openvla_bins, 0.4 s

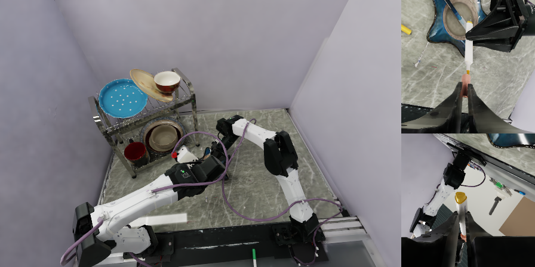R 43 142 793, -64 76 11, 76 63 16, 11. L 28 159 684, 8 -7 99, 67 -74 -10, 9. Camera 850, -3 -63 -78

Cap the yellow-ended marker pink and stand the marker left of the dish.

128 128 128 129 128 128 0 128 128 132 127 125 125 0
